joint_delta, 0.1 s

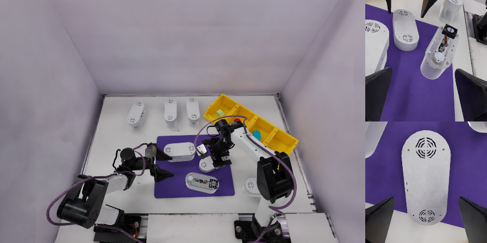R joints 23 108 81 -63 -25 -90, 306 -132 75, -17 39 -91, 92 39 0, 86. L joints -15 84 19 58 66 -9, 233 84 135, 15 -99 -5, -95 -16 27, 86. Camera -83 6 989, 55 3 -84, 4 -100 -1

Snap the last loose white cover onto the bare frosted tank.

R500509499499493498501 L499498499498502499501
